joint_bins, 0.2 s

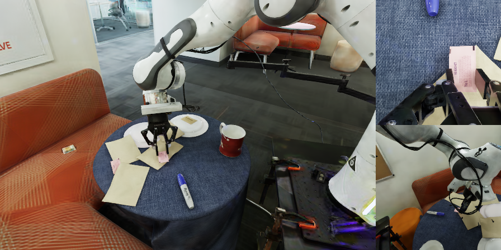R joints -21 53 6 -86 19 116 33, 598 -96 38, -23 44 -86, 89 46 0, 34. Camera 374 494 579, 18 -81 -56, -97 -22 2

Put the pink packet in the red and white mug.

128 127 128 127 128 127 128 63
